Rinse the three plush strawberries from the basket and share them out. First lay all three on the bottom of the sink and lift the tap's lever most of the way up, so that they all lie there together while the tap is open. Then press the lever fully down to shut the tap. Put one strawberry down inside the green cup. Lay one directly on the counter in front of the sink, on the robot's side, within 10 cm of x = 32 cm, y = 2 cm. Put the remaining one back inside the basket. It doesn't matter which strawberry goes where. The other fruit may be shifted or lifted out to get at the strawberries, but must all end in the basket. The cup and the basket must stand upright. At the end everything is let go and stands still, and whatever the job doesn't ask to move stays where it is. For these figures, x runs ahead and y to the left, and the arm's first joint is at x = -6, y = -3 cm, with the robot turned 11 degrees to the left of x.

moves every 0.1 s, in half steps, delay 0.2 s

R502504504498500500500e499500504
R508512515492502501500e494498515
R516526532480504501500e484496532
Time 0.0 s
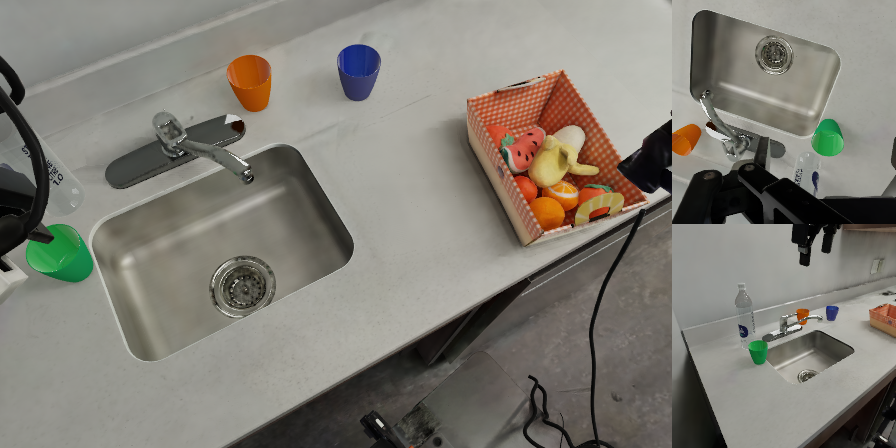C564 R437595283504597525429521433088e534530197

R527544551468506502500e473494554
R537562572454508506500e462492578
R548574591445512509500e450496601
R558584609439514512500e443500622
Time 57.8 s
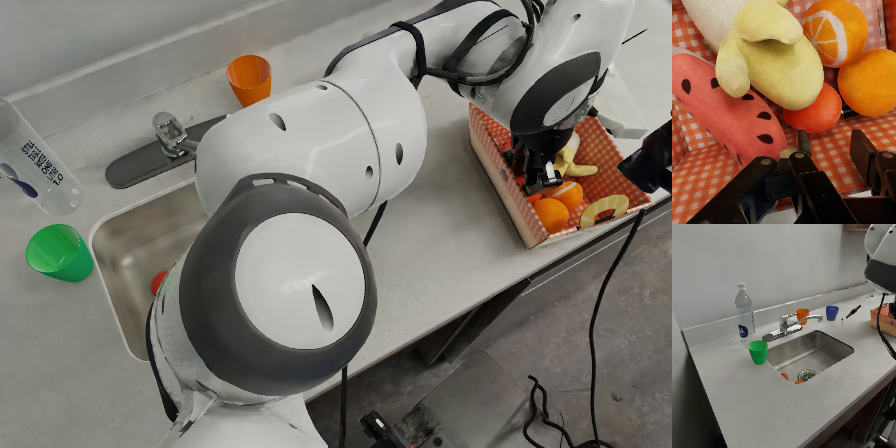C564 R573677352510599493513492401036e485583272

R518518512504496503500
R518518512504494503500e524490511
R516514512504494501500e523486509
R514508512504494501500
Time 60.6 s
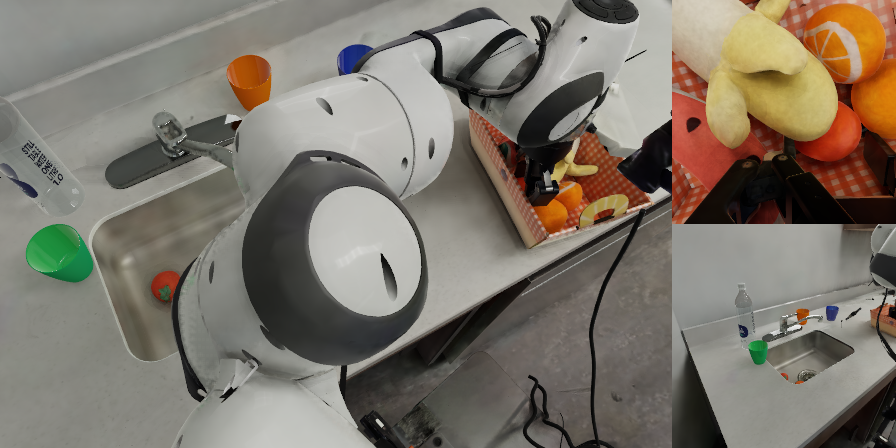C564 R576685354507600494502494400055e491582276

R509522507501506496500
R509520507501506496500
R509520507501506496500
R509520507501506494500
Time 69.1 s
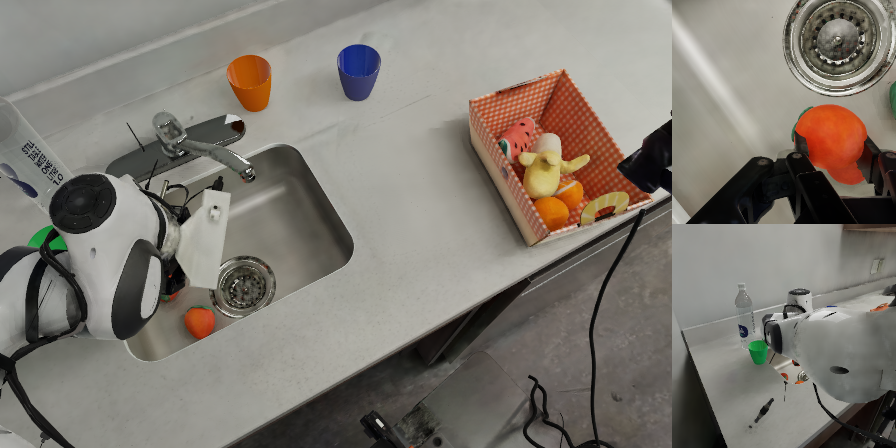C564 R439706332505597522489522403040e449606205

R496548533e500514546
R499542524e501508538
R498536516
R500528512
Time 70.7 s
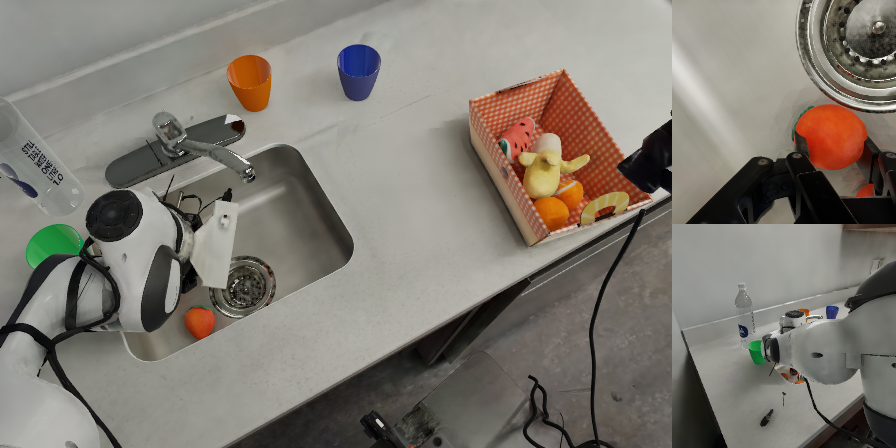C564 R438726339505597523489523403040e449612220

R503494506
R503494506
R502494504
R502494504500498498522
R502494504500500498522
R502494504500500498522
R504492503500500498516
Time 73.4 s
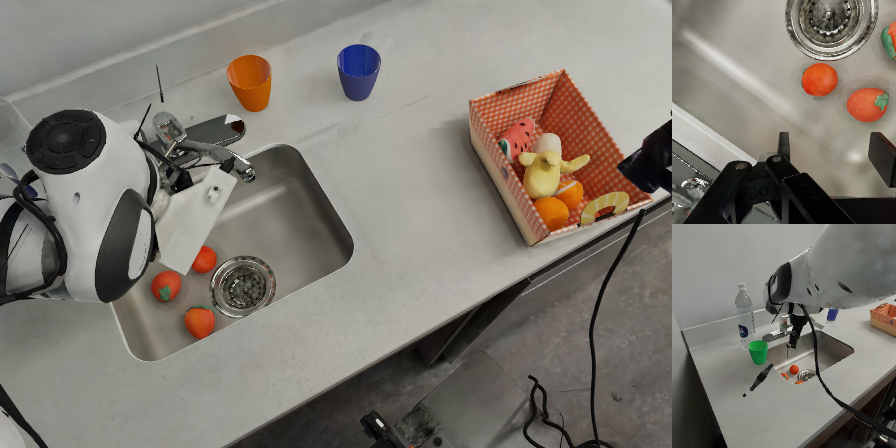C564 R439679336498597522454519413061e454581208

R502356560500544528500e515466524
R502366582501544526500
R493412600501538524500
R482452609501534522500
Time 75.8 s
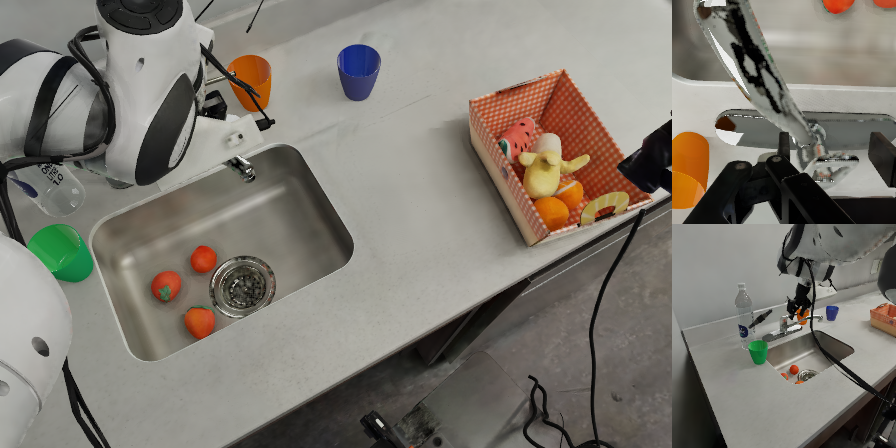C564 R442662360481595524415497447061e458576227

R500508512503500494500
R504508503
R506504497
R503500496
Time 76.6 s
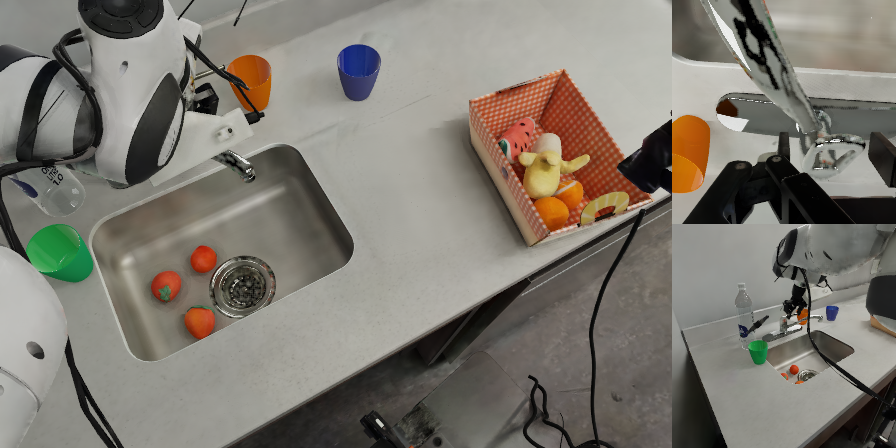C564 R440663364484595528415502447061e456582228

R497498492
R497498492
R497498494
R497498494
R497498494
R497498494
R497498494
R499498494
R501500494
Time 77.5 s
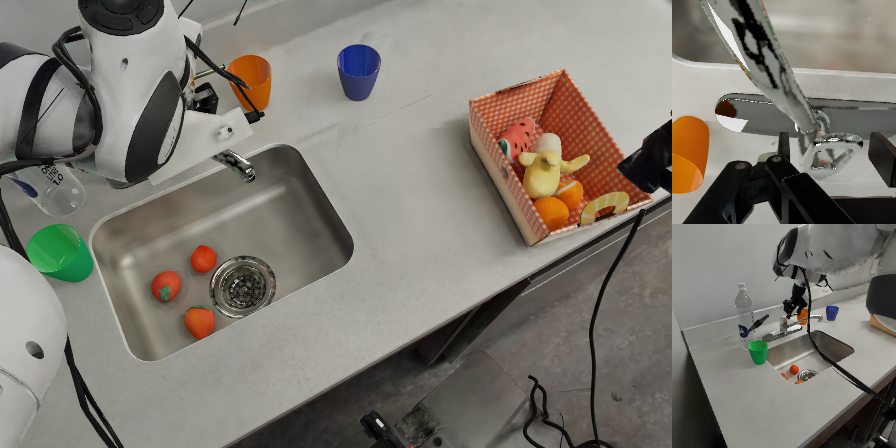C564 R440663364484595527415501447061e456581228

R501502496
R503504496
R504504498
hold
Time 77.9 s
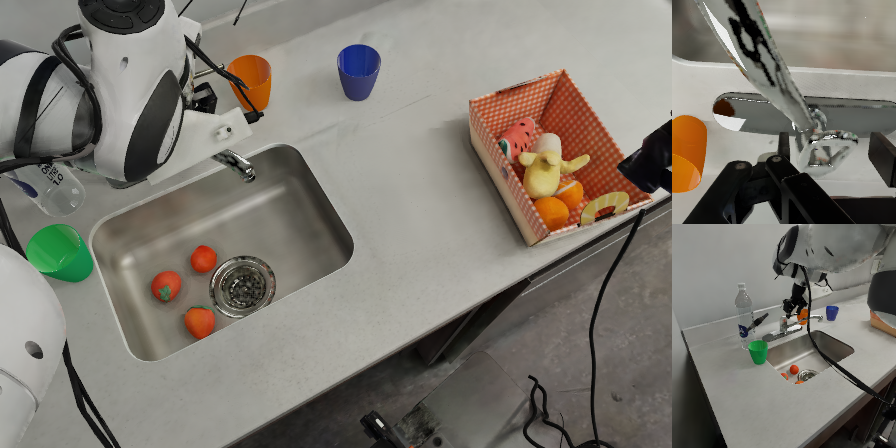C564 R440662363483595527415500447061e457581228

hold
hold
hold
R500498502502498500460
R500498502502498500460
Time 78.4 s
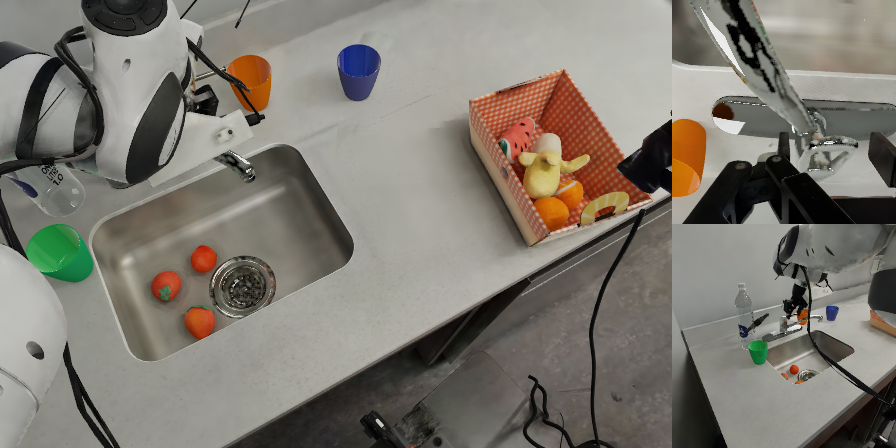C564 R440663363483595526415499447061e457580227

R502498502502498500460
R502498502502498500460
R500500500502498500464
R500500500502498500464
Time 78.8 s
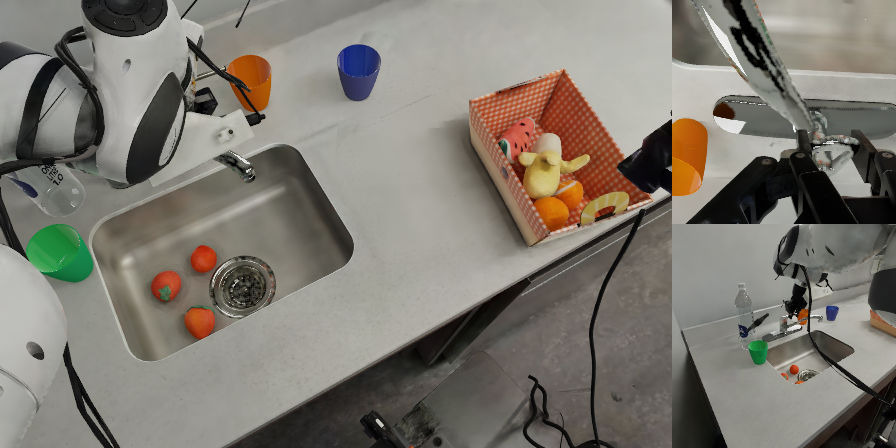C564 R440663363483595527415500447036e457580227

R500500500502498500464
hold
hold
hold
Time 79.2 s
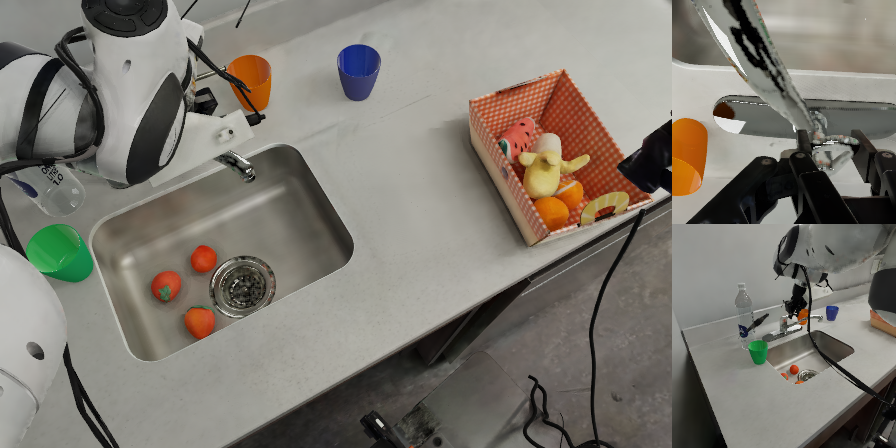C564 R440663363483595527415500447036e457580227

hold
hold
hold
R495486507489500493490
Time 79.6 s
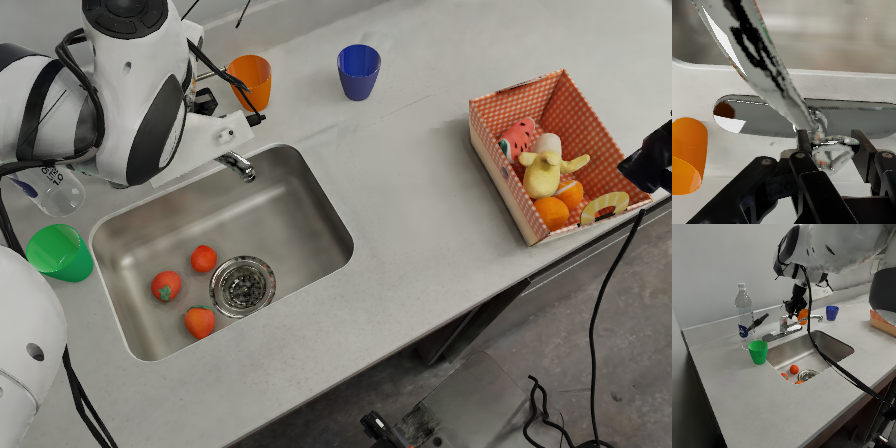C564 R440663363483595527415500447036e457580227

R490474515480500486490
R485464524469500482490
R480456531463502479490
R475456538467502480490
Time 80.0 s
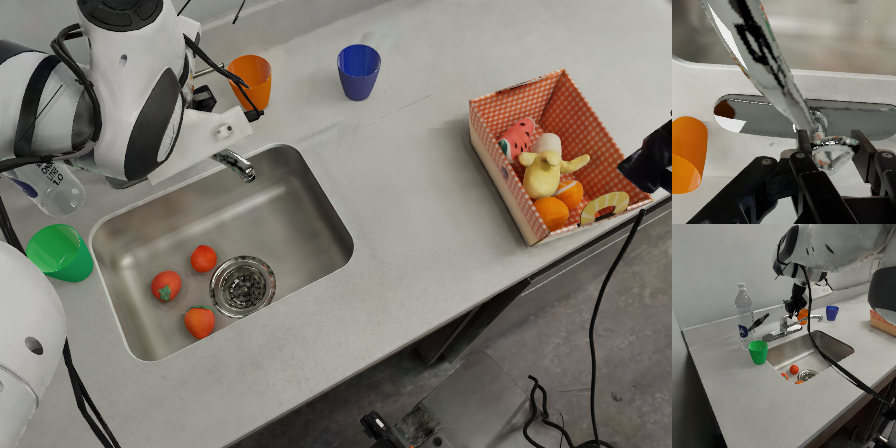C564 R440662363485596525416501446036e457580229

R473458540474504483490
R477464537482504486490
R477468537493502489490
R477472537499502492490
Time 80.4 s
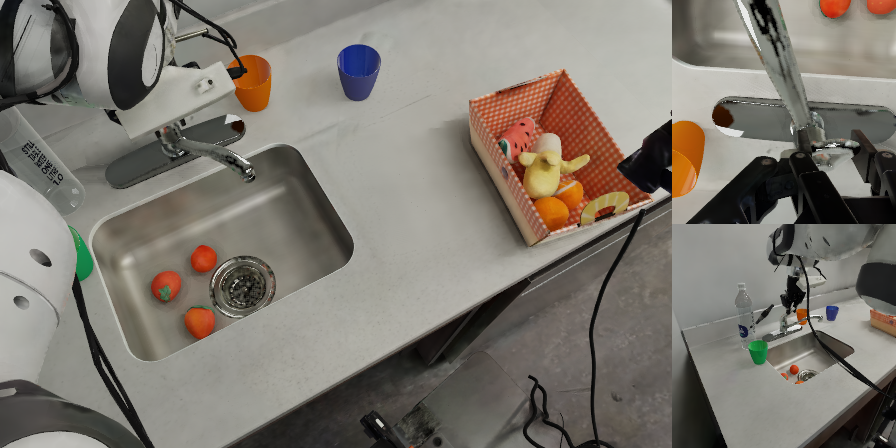C564 R438658366491599510416498446036e461581241

R477474537503502494490
R478476535503502496490
R478476535505502495490
R477476537508500497490
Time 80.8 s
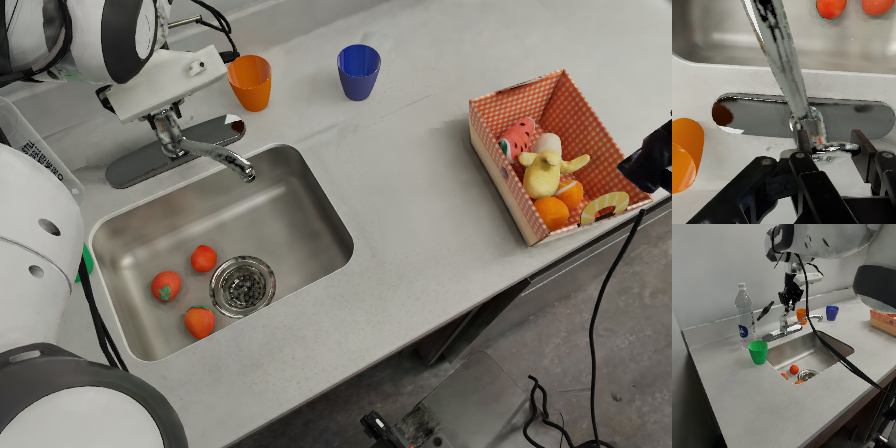C564 R437657368493599507416497446036e463582245

R473476542508500497490
R475478540508500499490
R475478540508500499490
R478480535508500497490
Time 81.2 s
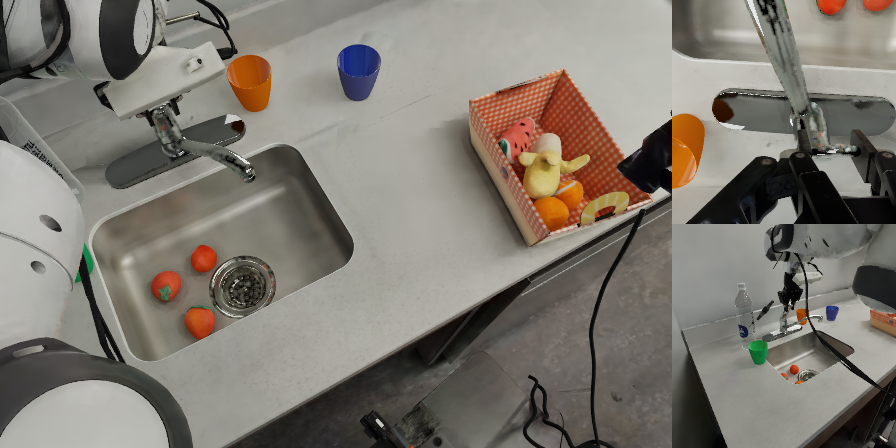C564 R436656369492599507416497446036e463582246

R478480535508500497490
R478480535508500497490
R478480535508500497490
R478480535508500497490
R478480535508500497490
R478480535508500497490
R478480535508500497490
R478480535508500497490
R478480535508500497490
R478480535508500497490
R478480535508500497490
R478480535508500497490
R486486520508500499490
R497490506510500499490
R505500493510502501490
R514508480512502500490
R519516471510502501490
R523524463508502501490
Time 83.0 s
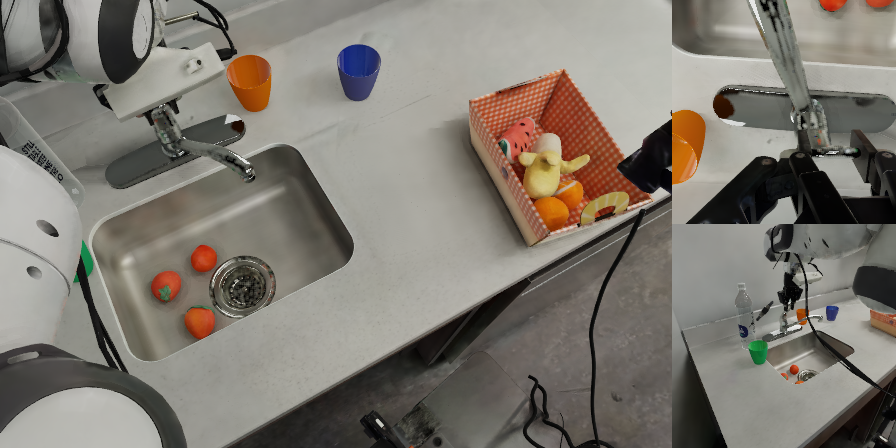C564 R436656369492599509416498446036e462582245

R525534460
R527542458502504502490
R525544460
R522546465498504502490
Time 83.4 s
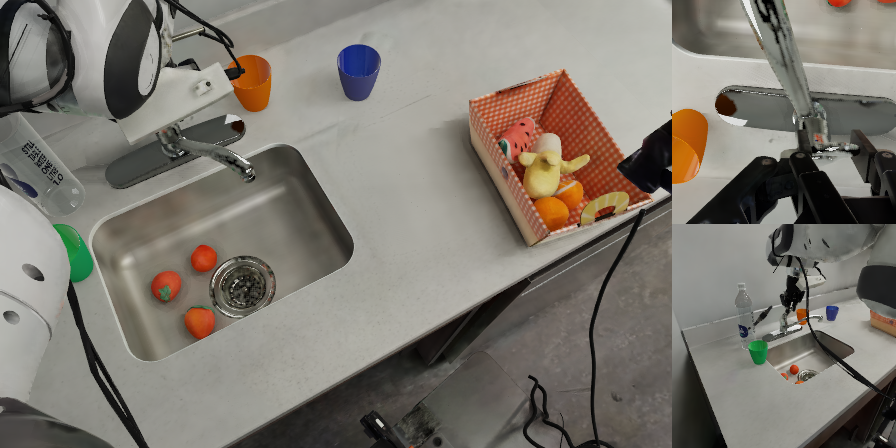C564 R438658367490598516417501445036e459581237

R520544469
R517544474498506502490
R515542476498506502490
R513544476498506502490
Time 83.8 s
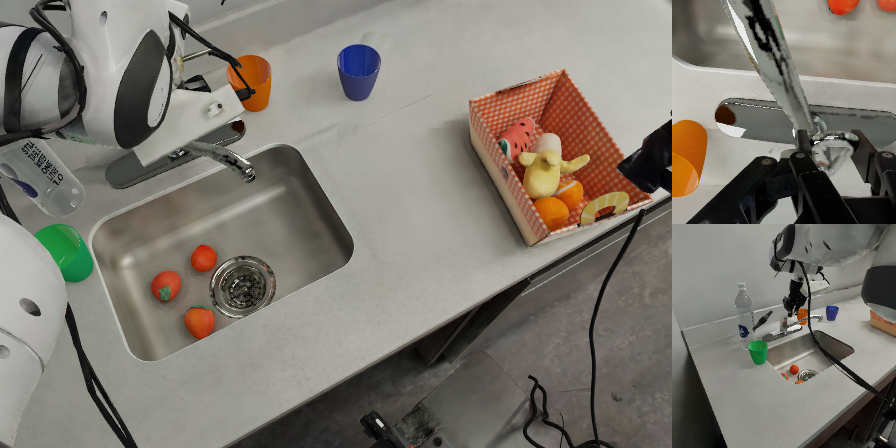C564 R440661363489598519417501444036e458580232

R513546476496506502490
R517552474494506501490
R518558469494506501490
R520564467494506501490
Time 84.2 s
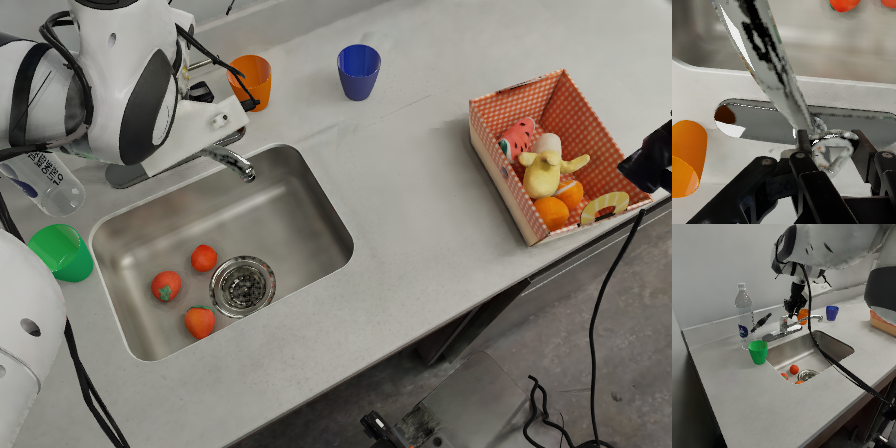C564 R440662363487597522417502444036e457580230

R522566465492506499490
R522568465492506499490
R522570465492506499490
R523570463492506499490
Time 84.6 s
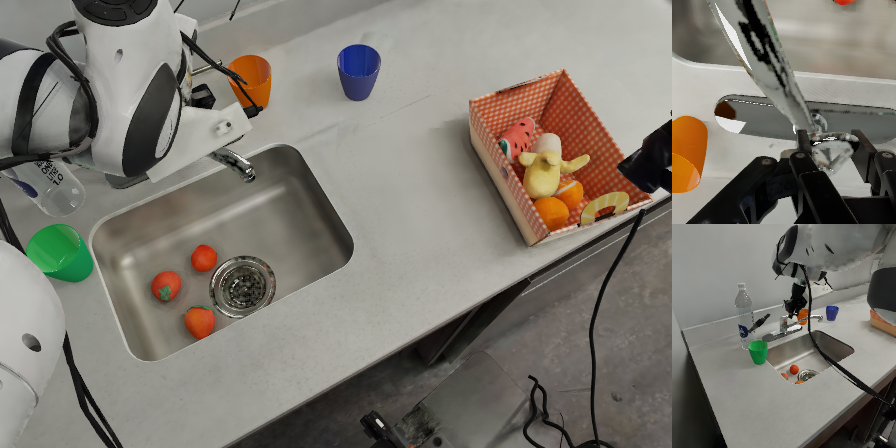C564 R440662363485596526417502444036e457580228

R522564467492506499490
R520560469490506499490
R515548474490506499490
R512538480492504501490
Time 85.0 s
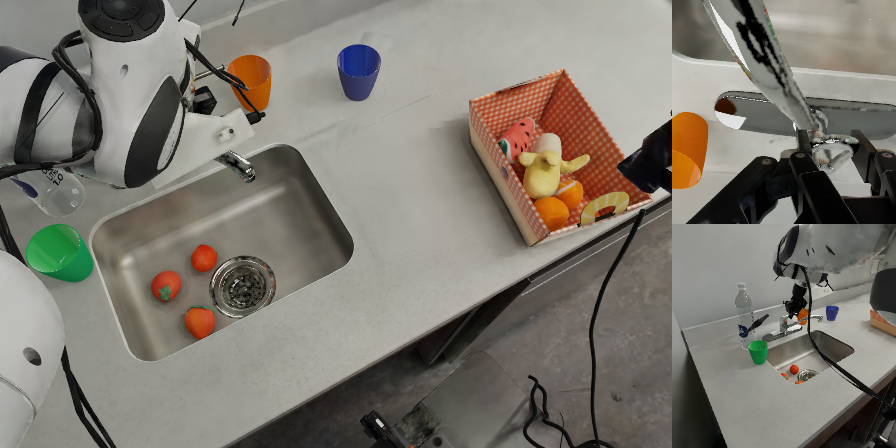C564 R440662363483594529417502445036e457580226

R512540480492504501490
R512540480492504499490
R512540480490504499490
R512538480490504499490
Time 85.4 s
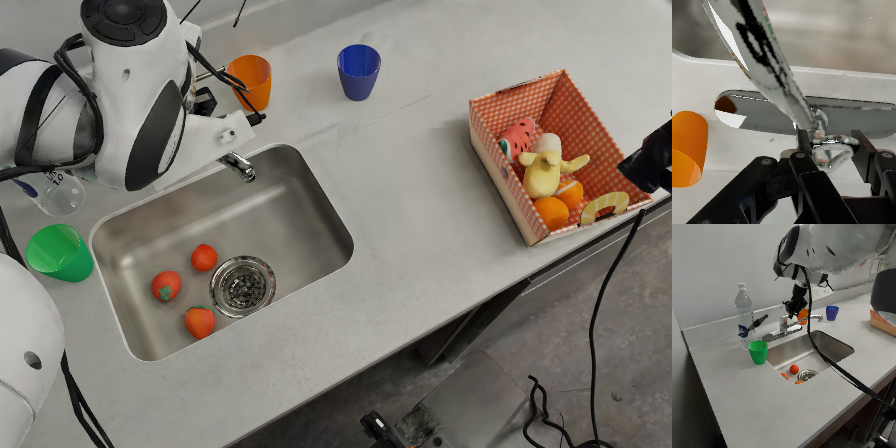C564 R440662363483594529417502445036e456580226

R512538480490504499490
R512538480490504499490
R511540478490504499490
R512538480490504499490
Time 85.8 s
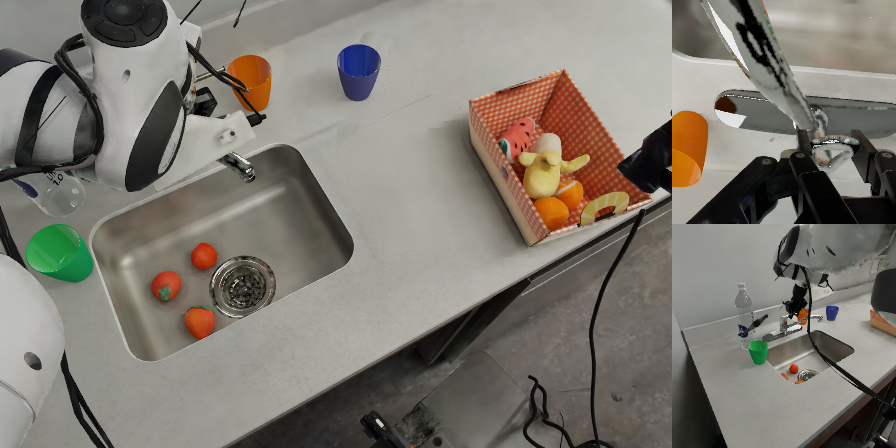C564 R440662363483594530417502445036e456580226

R506522487490504499528
R501504496490504499528
R507474489490504499528
R512442484492506499521
R511428460492506499509
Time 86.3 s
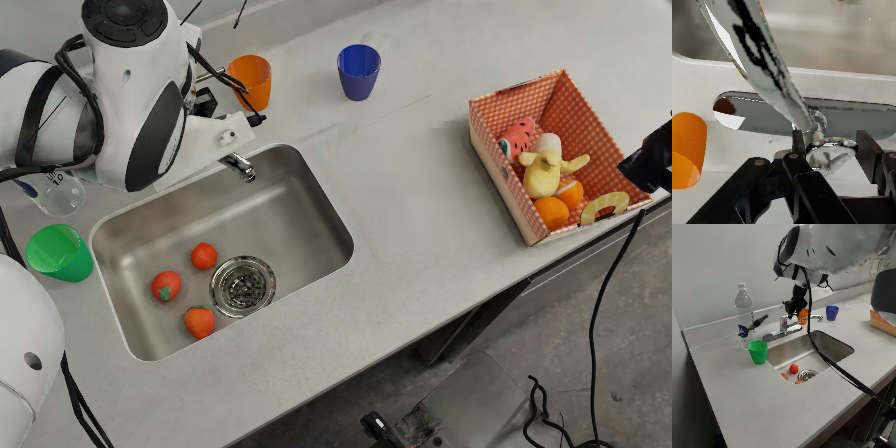C564 R440663362483594529417502444049e457580226

R505426433492506501500
R500444421492508501500
R493488414492506497500
R489526417491502493500
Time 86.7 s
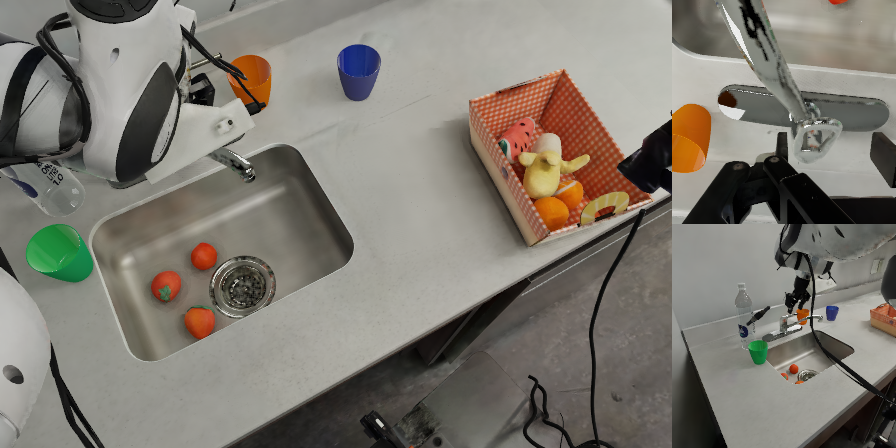C564 R441654358482594528418502443064e457576221

R488552423491500489500
R496542452493502491500
R498550470494496487500
R502560484496490482500
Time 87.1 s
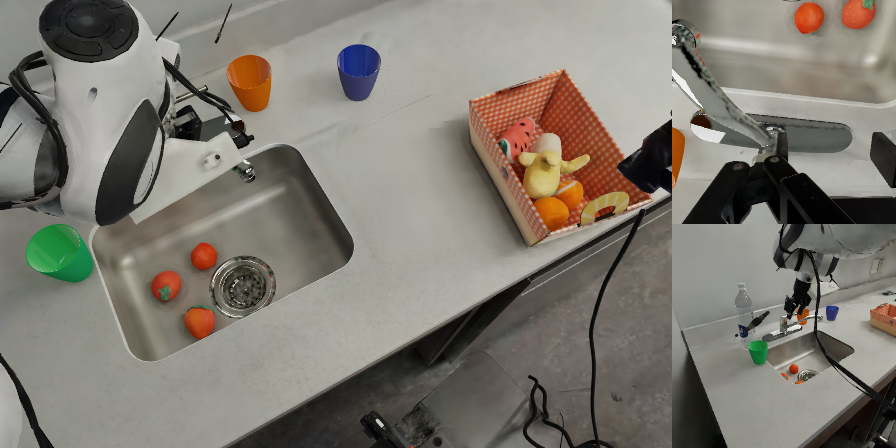C564 R438656345482595524420500441064e458573212

R500576486495484476500e477552507
R504560498497488478500e477550507
R507568507499488476500
R510576515499486474500
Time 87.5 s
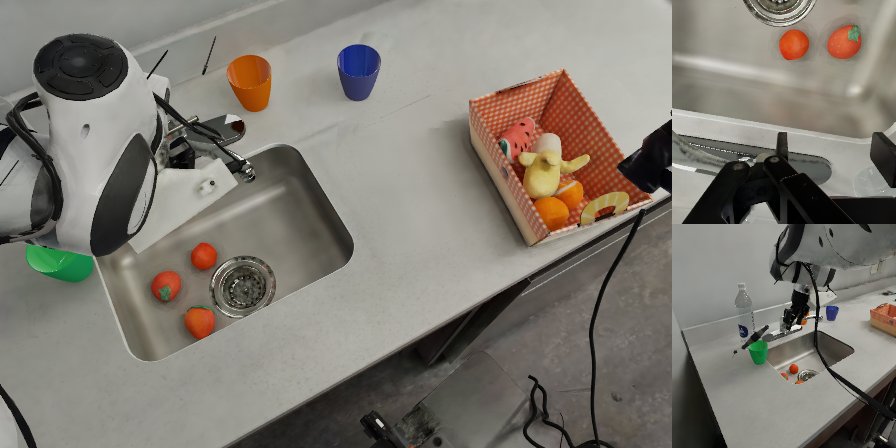C564 R436666338485597518425500434064e457574210

R508590517496482472500
R507574525499488476500
R508578533499486476500
R511584537499484474500
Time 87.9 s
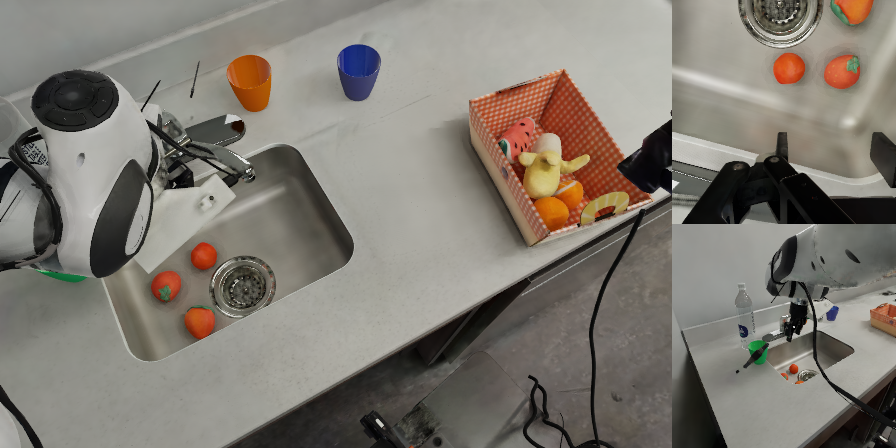C564 R435674334489598515431503428064e455578209

R511590537496482472500
R511578539497486476500
R511572541499492480500
R513564541500496482500
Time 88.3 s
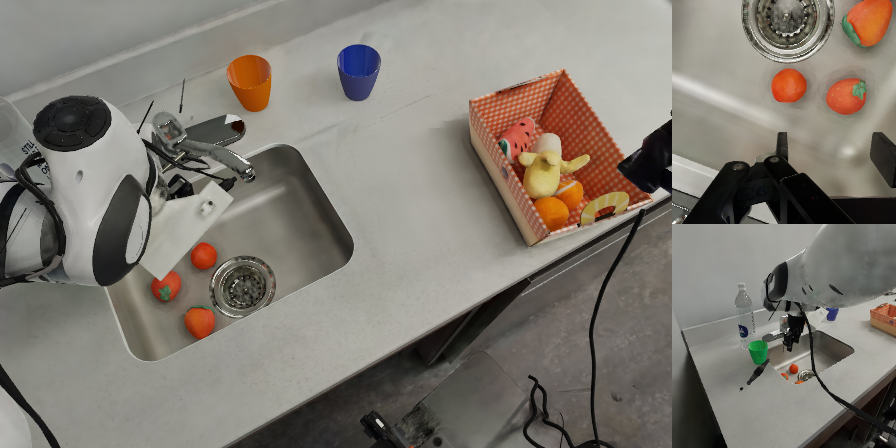C564 R435685333496599512439507421064e453584212

R513560539500498484500
R513554539500498486500
R513548539500500488500
R513544537500500488500
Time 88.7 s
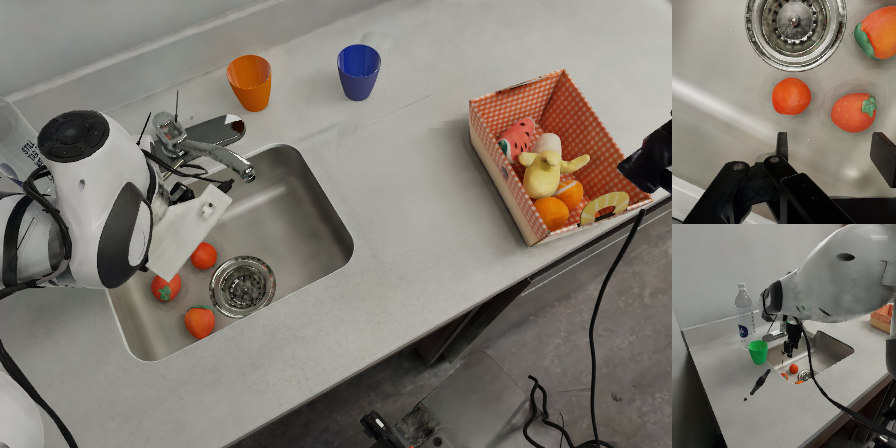C564 R435695334501600510445509417064e452590215

R513540535501502490500
R513538535501502490500
R512538533501502490500
R512538533501502490500
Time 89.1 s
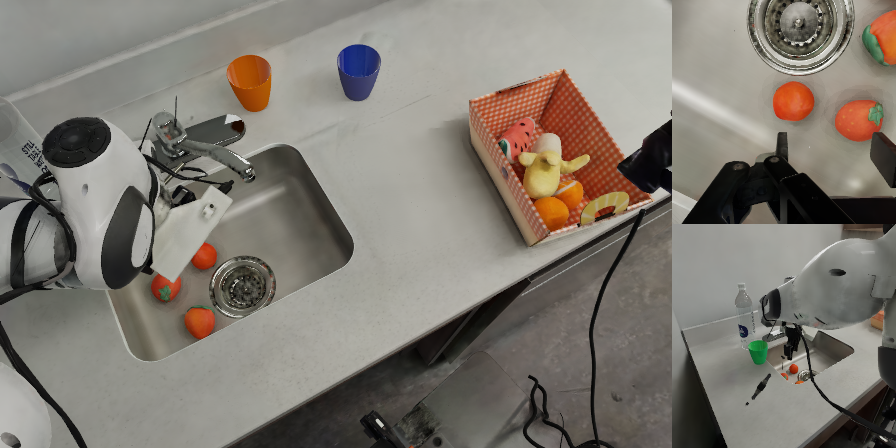C564 R436698334502600510447509416064e451592217

R514534532501502490500
R514530532501504492500
R514524532501504492500
R512522533501506492500
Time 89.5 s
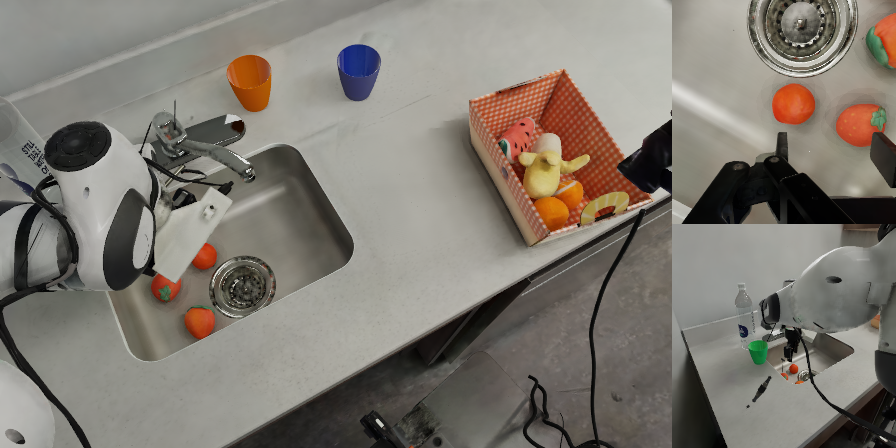C564 R436701334503600509449510415064e451594218

R512520531501506492500
R512520531501506492500
R511520527501506494500
R506516517501506494500
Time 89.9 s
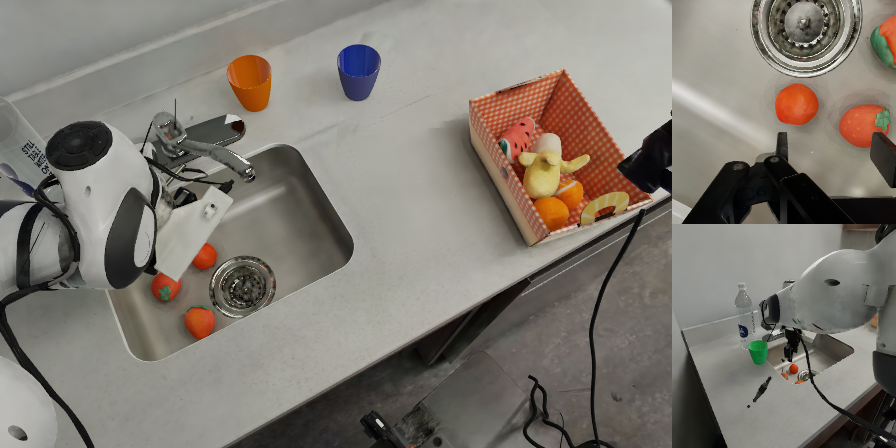C564 R436701336504599510449510415064e451595219

R501510506499504496500
R496502497
R493494491
R497492492
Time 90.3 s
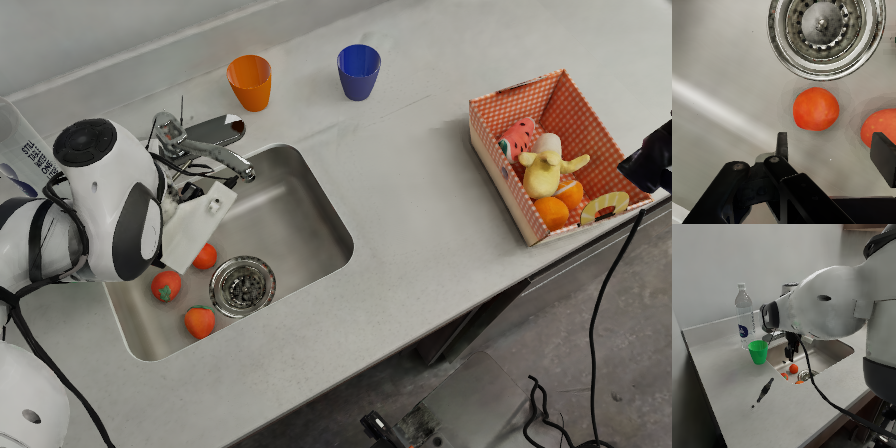C564 R438704339507599511448512416064e451599221

R499490494
R501490494
R501490494
R501492494
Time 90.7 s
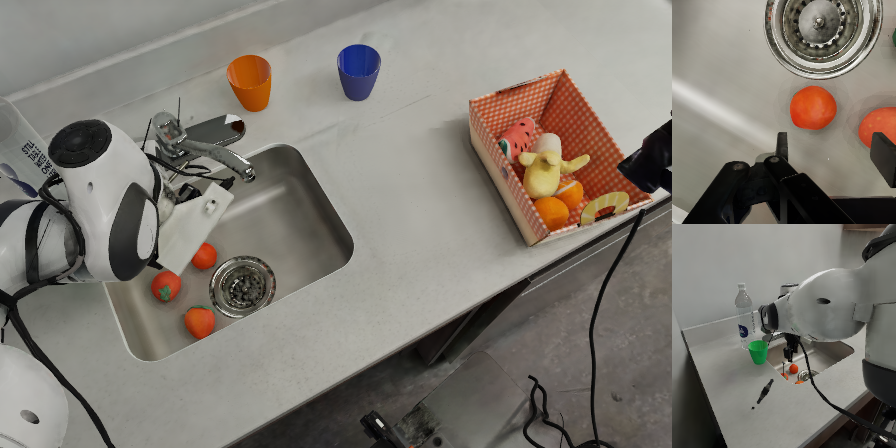C564 R437705339507599510448512416064e450599221

R501494492
R501496492
R501496492
R501496492
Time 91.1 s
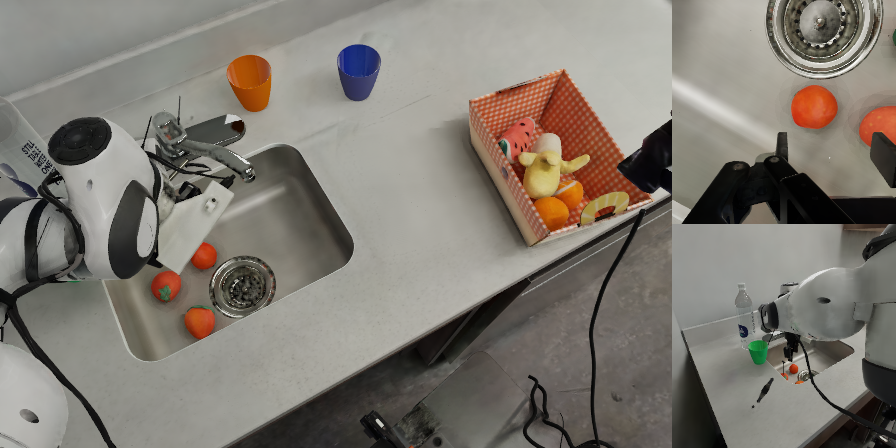C564 R437704339507599510448512416064e450599221

R503496494
R503498496
hold
hold
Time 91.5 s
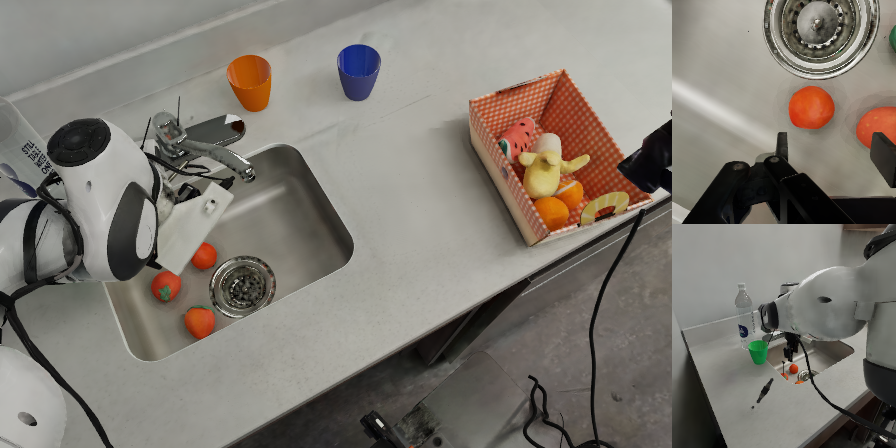C564 R437704339507599510447512416064e450599221

hold
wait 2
R501532508
R502556514
R505574520
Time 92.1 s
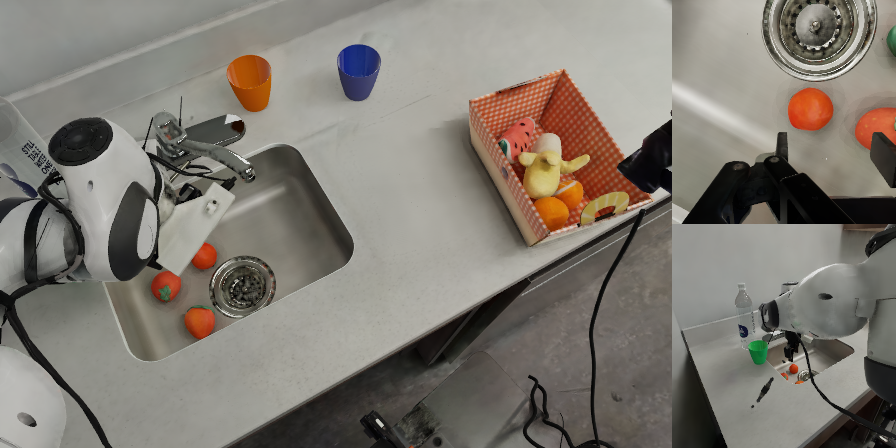C564 R438704338507599509447512416064e450598221

R504566528
R502566534
R497562539
R495562539506498501500
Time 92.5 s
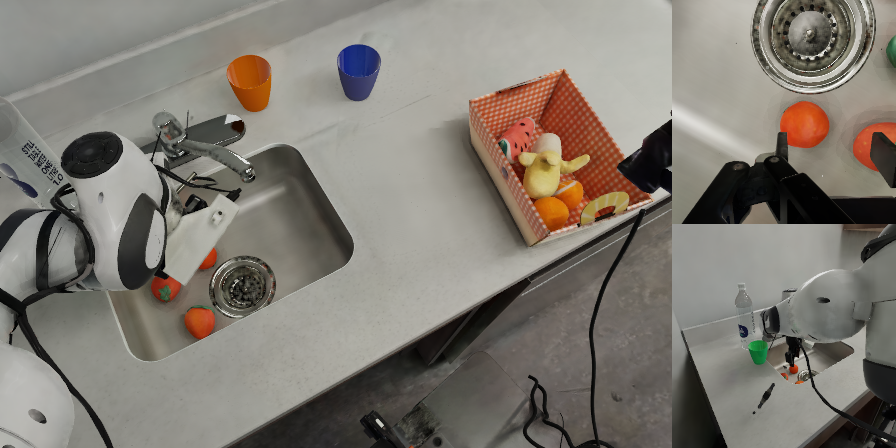C564 R439710336507599507447510416064e451599222

R495560537506498501500
R494556535506498501500
R494552533506498501500e504540530
R494548533e504534532
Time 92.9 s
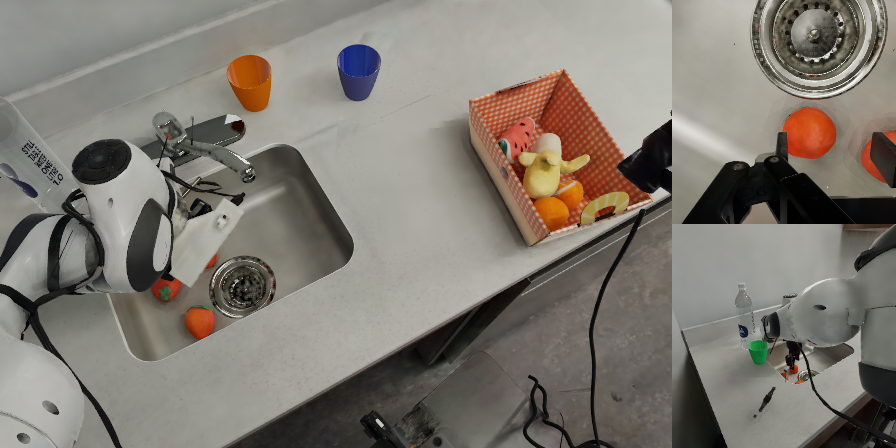C564 R439715337508599507447510416064e451602224

R494546533
R496542531
R498536531
R498532529
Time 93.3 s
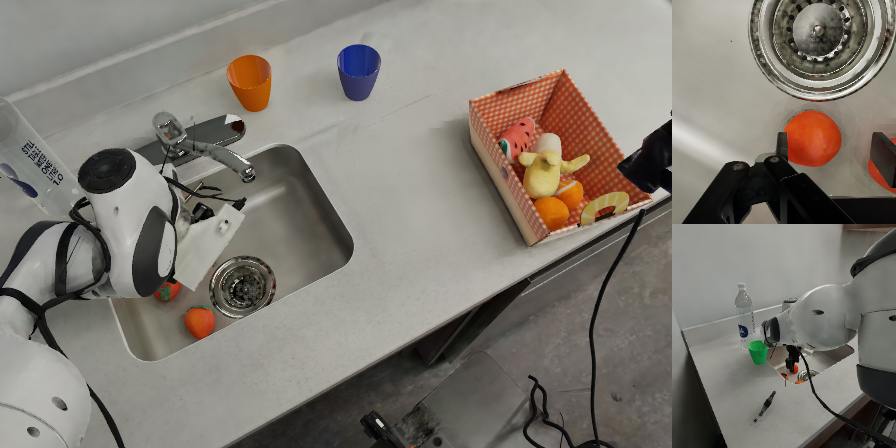C564 R439719338508599508447511416064e451604226

R498528529
R500526528
R500526528
R499526524
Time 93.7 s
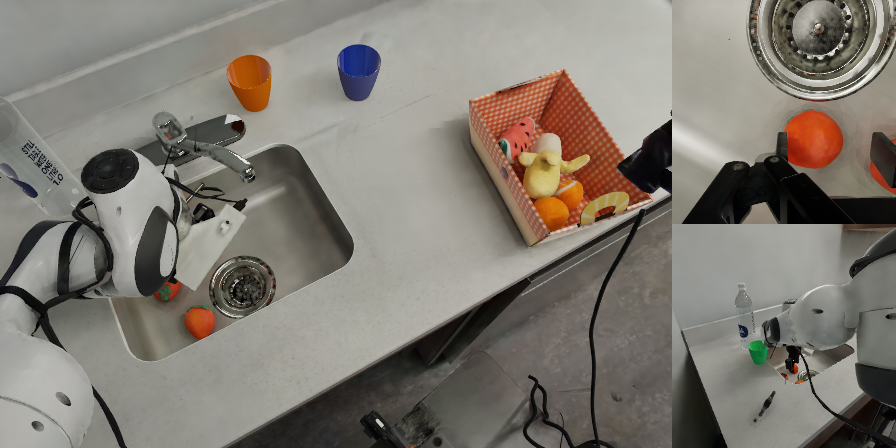C564 R439720338507599508447511416064e451604227

R498520518
R497512510
R496504502
R496496499
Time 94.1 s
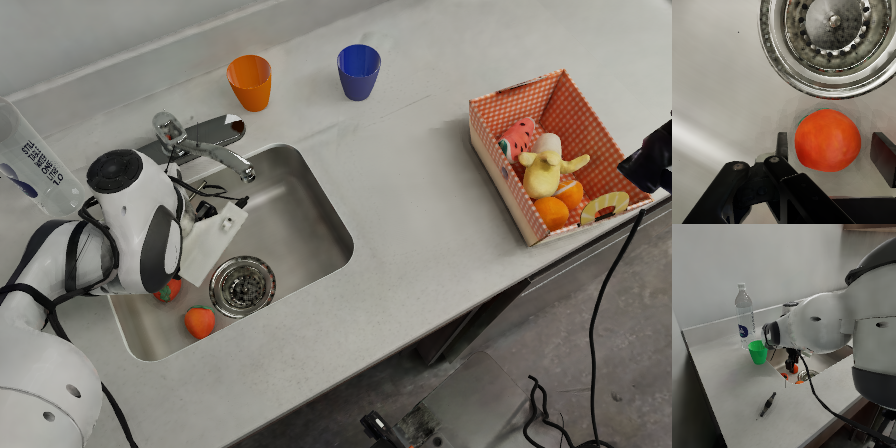C564 R439724342508599510448512416064e451607229

R498492496
R499490496
R499490496
R501492496
